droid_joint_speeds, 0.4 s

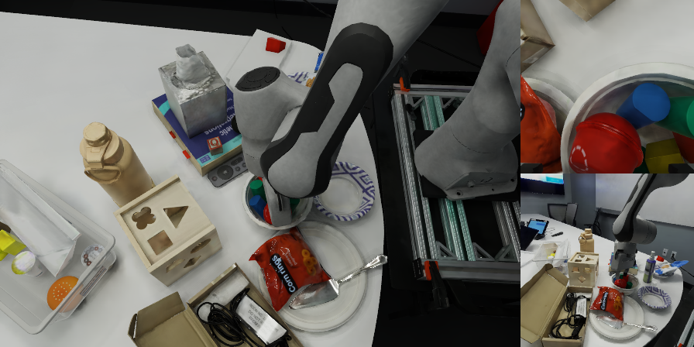R joints 0 17 16 -148 36 157 14, 390 131 98, -15 28 -95, 20 -93 -31, 74. Camera 410 420 777, 2 -45 -89, -100 -5 1

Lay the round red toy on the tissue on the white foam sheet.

[0.01, 0.00, -0.01, 0.00, 0.00, 0.00, 0.00, 0.05]
